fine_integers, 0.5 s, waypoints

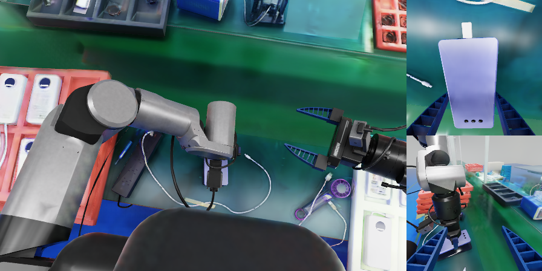R 350 -199 290, 25 95 -17, 97 -25 0, 89. L 301 -21 63, -2 -1 -100, -10 99 0, 75. Camera 142 -3 948, 24 3 -97, 14 -99 0
34987,-19893,28994,-15374,-11827,-12914,8893,30113,-2072,6305,1581,-31162,74,7450

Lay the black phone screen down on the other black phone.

35005,-19951,28998,-15370,-11830,-12913,9022,30078,-2141,3091,1194,-31440,-33,3345
